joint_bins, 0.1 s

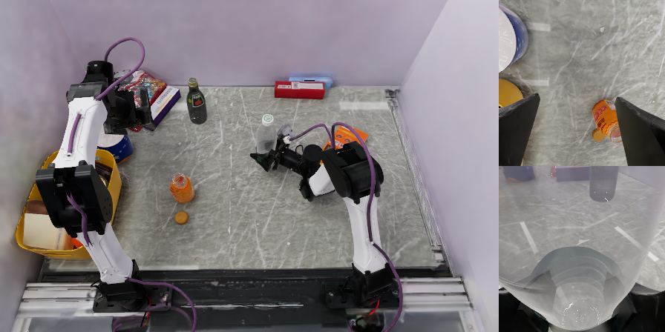R joints 19 134 53 84 -40 3, 440 -34 64, 52 86 5, 86 -52 -1, 46. L joints 6 106 101 -55 11 -4, 431 315 193, 52 -14 -85, 7 -98 20, 86. Camera -185 19 961, 53 -2 -85, -2 -100 2

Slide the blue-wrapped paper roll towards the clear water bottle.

128 128 128 128 128 128 4 132 133 132 129 129 127 255
